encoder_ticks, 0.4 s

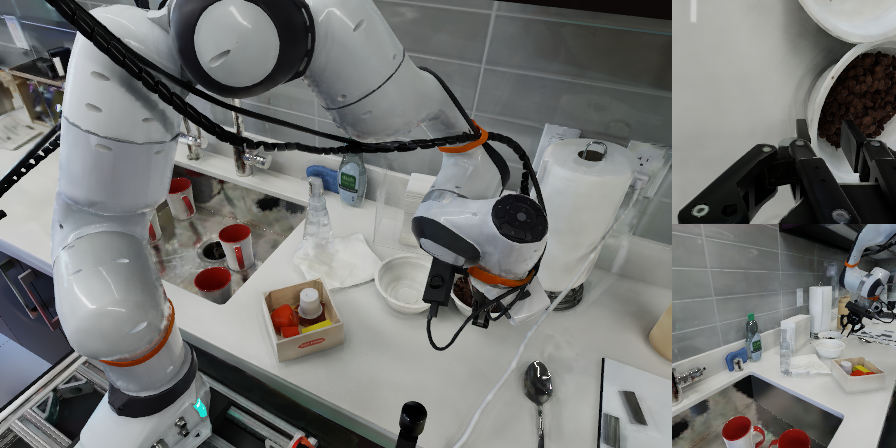R joints -31 22 -15 -127 55 150 -13, 429 -398 75, 38 8 -92, 91 15 39, 29. Camera -196 -444 733, 67 39 -63, 50 -86 0
1697,2299,1876,608,2672,3755,1896,29

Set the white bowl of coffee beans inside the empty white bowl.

1689,2339,1891,629,2699,3776,1875,30
